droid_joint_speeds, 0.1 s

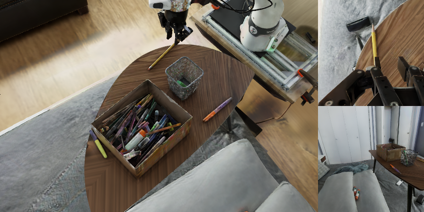R joints 38 -38 -50 -145 -31 120 5, 402 -109 84, 5 1 -100, -9 100 1, 34. Camera 961 436 1075, -31 -34 -89, -75 66 1

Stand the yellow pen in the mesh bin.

[0.08, 0.12, -0.10, 0.10, 0.06, -0.06, -0.09, 0.62]
